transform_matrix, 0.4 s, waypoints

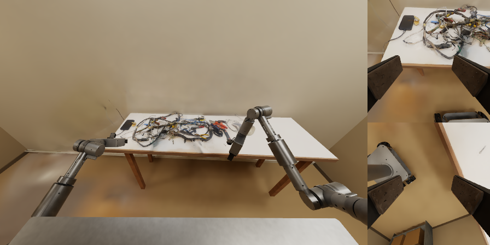R 540 -293 145, 3 6 -100, 83 -55 -1, 78. L 626 426 157, 73 -2 -68, -1 -100 1, 78. Base. Camera 76 0 737, 79 0 -61, 0 -100 0
right matrix: 0.554 0.832 0.032 0.540 0.830 -0.555 0.061 -0.293 0.069 -0.007 -0.998 0.145; gripper: 0.078
left matrix: 0.682 -0.008 0.731 0.626 0.004 -1.000 -0.015 0.426 0.731 0.014 -0.682 0.157; gripper: 0.078
base: 0.000 0.000 0.000

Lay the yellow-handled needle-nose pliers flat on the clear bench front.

right matrix: 0.554 0.832 0.028 0.539 0.830 -0.555 0.060 -0.293 0.065 -0.010 -0.998 0.145
left matrix: 0.681 -0.008 0.732 0.626 0.002 -1.000 -0.013 0.426 0.732 0.011 -0.681 0.157
base: 0.020 0.005 0.000
